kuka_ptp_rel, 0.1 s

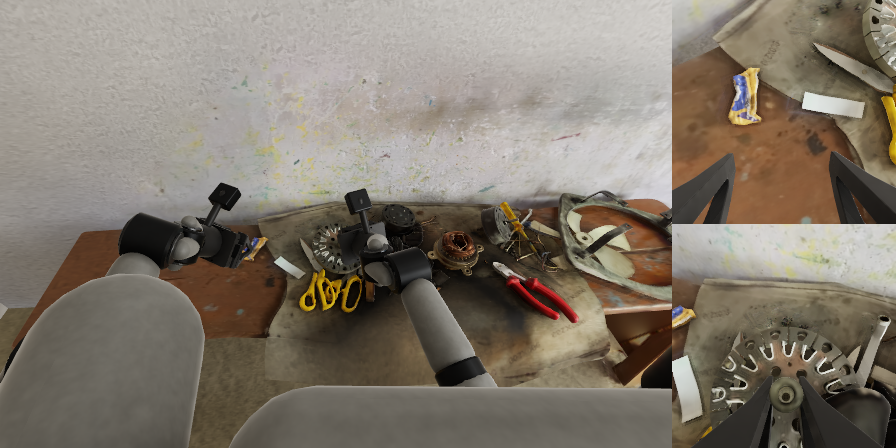R joints 14 -3 -25 -107 -11 38 -8, 568 55 105, 76 43 -49, 45 -89 -8, 16. L joints 13 43 12 -130 18 61 -30, 510 280 134, 58 -27 -77, -43 -90 -1, 59. Torso joints 397. Base. Camera 63 61 654, 70 2 -72, 1 -100 -1

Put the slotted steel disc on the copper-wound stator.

R: PTP_REL {A1 -0.12, A2 -0.24, A3 0.15, A4 0.74, A5 -0.07, A6 -0.69, A7 -0.03}
R: GRIP(0.0)
L: GRIP(60.2)
